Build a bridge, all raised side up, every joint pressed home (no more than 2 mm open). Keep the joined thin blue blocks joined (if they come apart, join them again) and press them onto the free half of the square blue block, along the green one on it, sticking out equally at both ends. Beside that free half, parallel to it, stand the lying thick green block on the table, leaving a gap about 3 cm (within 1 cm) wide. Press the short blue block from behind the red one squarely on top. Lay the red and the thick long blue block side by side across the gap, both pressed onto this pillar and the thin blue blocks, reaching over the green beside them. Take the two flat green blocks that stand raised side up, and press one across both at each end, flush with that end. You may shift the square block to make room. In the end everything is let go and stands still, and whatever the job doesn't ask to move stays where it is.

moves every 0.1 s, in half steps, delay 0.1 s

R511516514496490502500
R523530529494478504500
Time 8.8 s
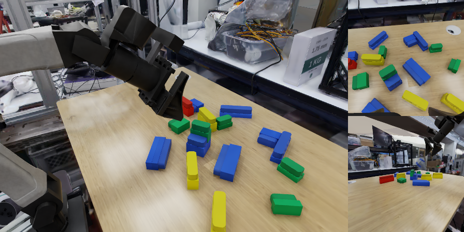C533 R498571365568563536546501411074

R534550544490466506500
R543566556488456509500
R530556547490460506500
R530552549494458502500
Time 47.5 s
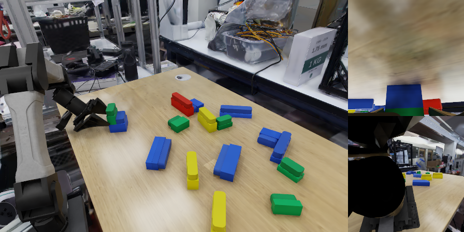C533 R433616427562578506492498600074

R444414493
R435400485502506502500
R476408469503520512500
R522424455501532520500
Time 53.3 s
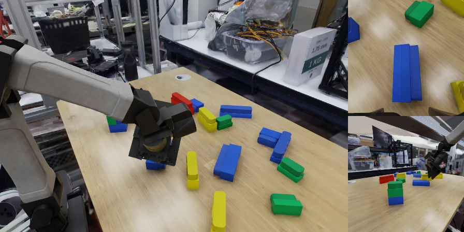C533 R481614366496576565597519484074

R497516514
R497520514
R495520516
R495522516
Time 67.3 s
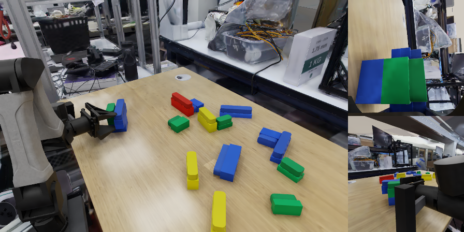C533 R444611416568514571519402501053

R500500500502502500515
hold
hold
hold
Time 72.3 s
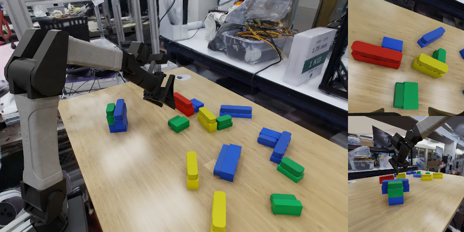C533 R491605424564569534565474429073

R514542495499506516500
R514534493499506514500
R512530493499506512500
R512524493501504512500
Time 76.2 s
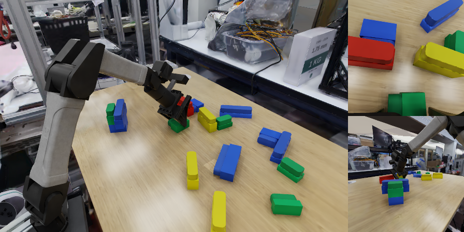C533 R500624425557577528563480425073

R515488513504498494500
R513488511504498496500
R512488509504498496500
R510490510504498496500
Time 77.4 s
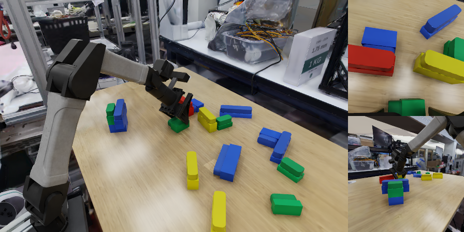C533 R502622427559575530563481425073

R500500500500500500460
R500500500500500500460
R500500500500500500460
R500500500500500500460
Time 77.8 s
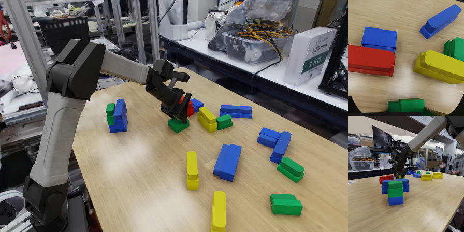C533 R502622427559575530563481425053

R500500500500500500460
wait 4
R488484503498492506490
R478470505499484514490
R462468508499474524490
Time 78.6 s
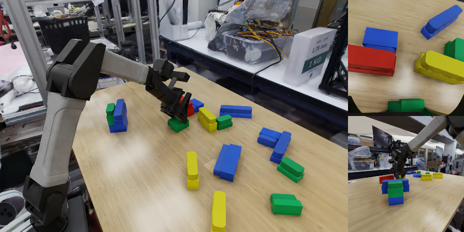C533 R502621428557576532565482426053

R448476502498466532490
R434486497496462538490
R424490494496460542490
R418488494498458544490
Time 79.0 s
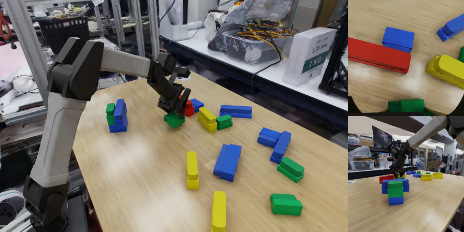C533 R497619430542582539576491436053

R416488494500458544490
R416488492500458546490
R413488490502460546490
R413488490504462548490
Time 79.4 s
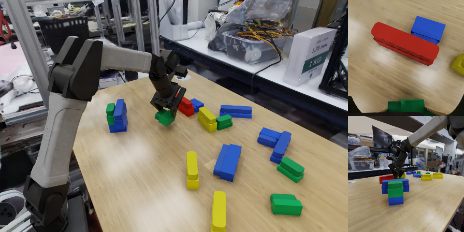C533 R487615431514587548588511454053

R411494488504462550490
R411496488504464552490
R413494488506464552490
R415488488509466554490
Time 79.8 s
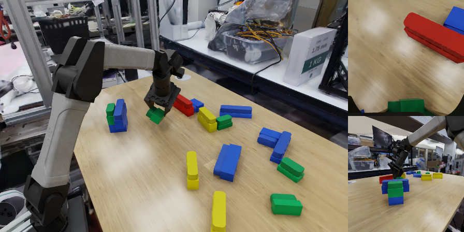C533 R478614432491585552590529468053

R417484488511468554490
R421480490513472553490
R423478490513474555490
R428476493515476555490
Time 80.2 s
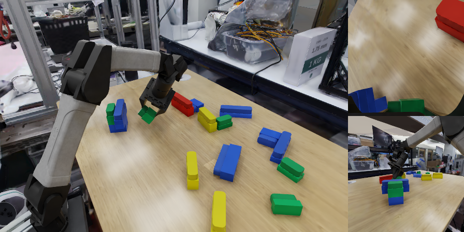C533 R469612432464576554584551483053

R434474495517480557490
R438476497517482557490
R444476499519486557490
R456490498514490547490
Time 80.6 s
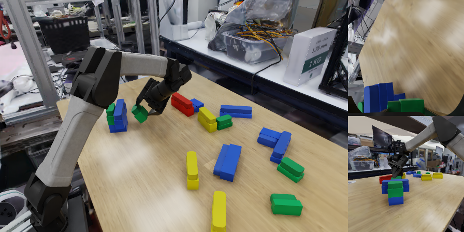C533 R461611433440557555568574497053

R466500498512494537490
R476506497507496528490
R482506499507498522490
R484508497505498518490
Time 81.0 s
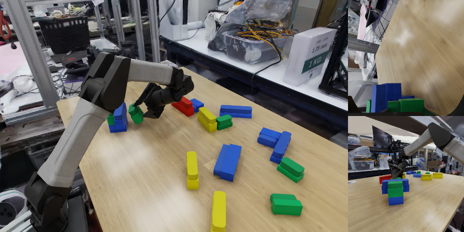C533 R458612433431545557557582502053

R486512497503498516490
R486516497503498516490
R488518495501500516490
R490512494501500512490
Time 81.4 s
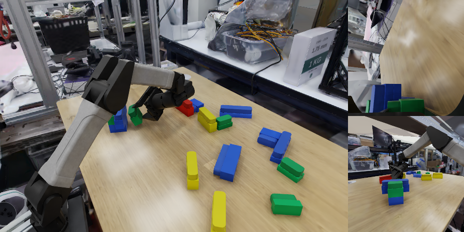C533 R458614433429541557553585504052

R492504494500500508490
R490502494498500508490
R490502492498500508490
R490504492498500506490
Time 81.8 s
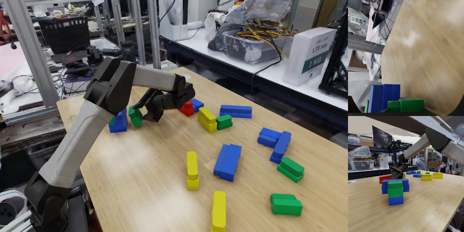C533 R458615434428539558551586505052

R490504492496500506490
R492504492496500506490
R494500496
R496498496
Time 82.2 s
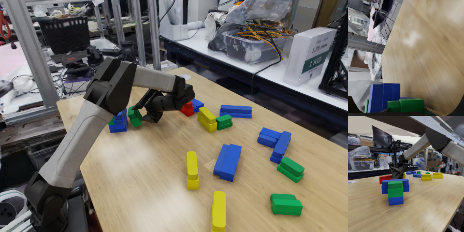C533 R457615433428538558550587505052

R496500496
R498500496
hold
hold
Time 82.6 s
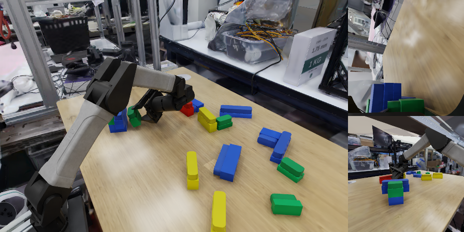C533 R456615433427537557549587505052

hold
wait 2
R502508502500498494490
R504514502500498490490
R504516502499496488490
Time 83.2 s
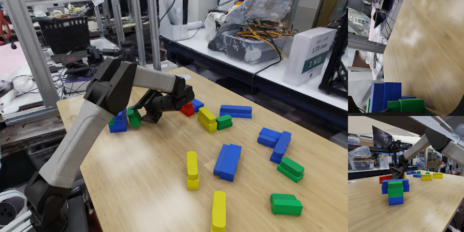C533 R456615432427537557548587504052

R504518502499498488490
R504522502498498490490
R504524502498498490490
R504524502498498492490
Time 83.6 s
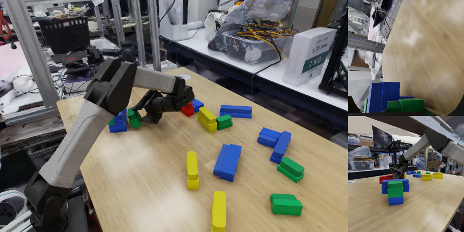C533 R456616432427538557549587505052

R504520502498498490490
R504516502500498490490
R504512502500498490490
R502510502500498492490
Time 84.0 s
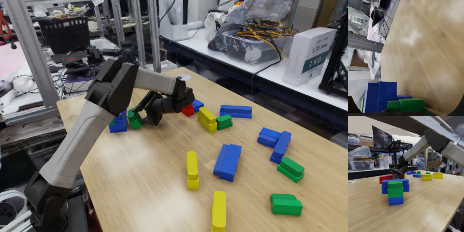C533 R456618432427538557549587505052

R502510502498498492490
R502510502498498492490
R502508502500500492490
R504506504
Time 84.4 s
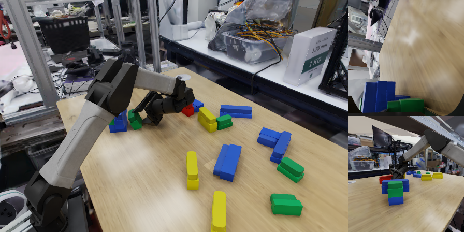C533 R457618432427540556551586505052

R502502502
R504502502
R504502502
R504502502
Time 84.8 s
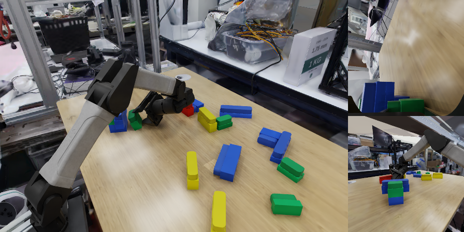C533 R457619432428539557550586504052

R504502500
R504502500500498494514
R504500500500498496512
R504500500500498496512
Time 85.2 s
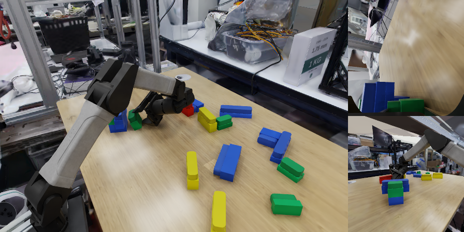C533 R457619432428539557550586504058

R504500502
R504500502
R504500502
hold
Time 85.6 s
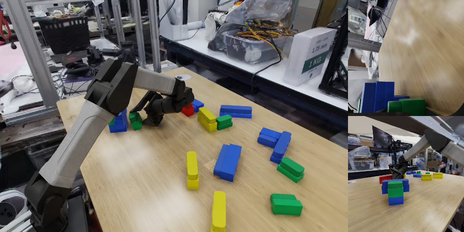C533 R457619432428541556552585504063

hold
hold
hold
hold
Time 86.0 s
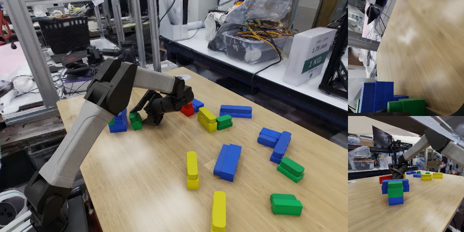C533 R457619432428542555553584504063

hold
R502500498502502506500
R504498494502502508500
R510496490500502508500
R515496485500502508500
R523496477500504508500
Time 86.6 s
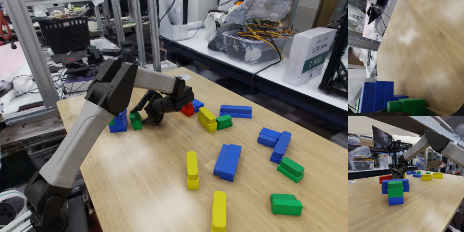C533 R458619432428541555553585506063

R529496471498504506500
R529482479506500496500
R528470491513496483500
R524460503521492473500
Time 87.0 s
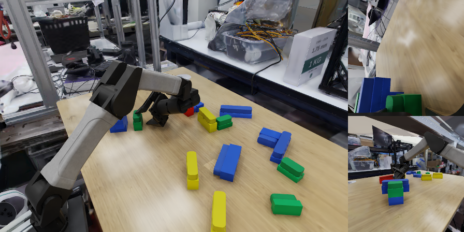C533 R463619430430542557556583508063

R522452509524490467500
R527442515528490463500
R533434520532488456500
R537428524534488454500
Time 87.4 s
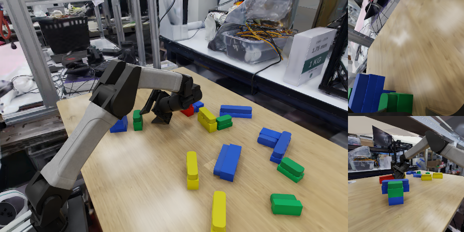C533 R468618432434548558569570520063

R539426526536488454500
R539430524534490454500
R539434524532490454500
R541438526532488454505
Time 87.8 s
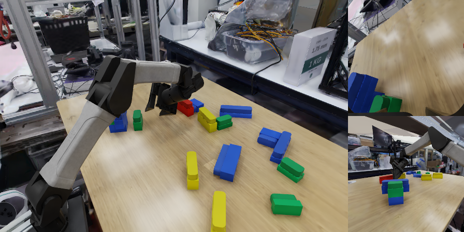C533 R474615435442553561580551532063

R543438528532488452505
R546440532532488452505
R548440532530488453500
R550438536530488451500
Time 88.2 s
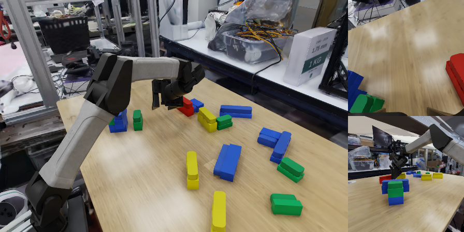C533 R482614439451558565587527542068

R552438538530488451500
R552446538528488451500
R554450535528488453500
R556454537526488451500
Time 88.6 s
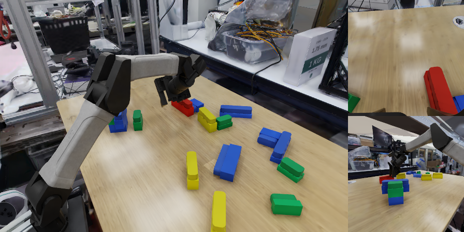C533 R492611444462561570587499549069

R554462537524490455500
R535468530518492467500
R523488521513494477500
R513506515509494486500
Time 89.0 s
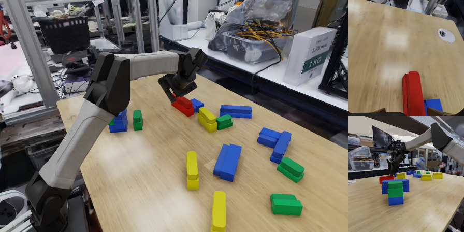C533 R500608449473561575582474551069

R507516512508496492500
R498526506504496496500
R494530502
R492526502500496502500
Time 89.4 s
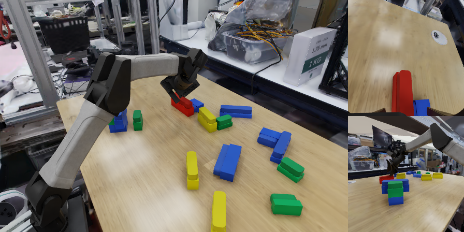C533 R504609452478560577578463551069

R492526502500496502500
R490528502500496502500
R488530499
R484528497498496506500
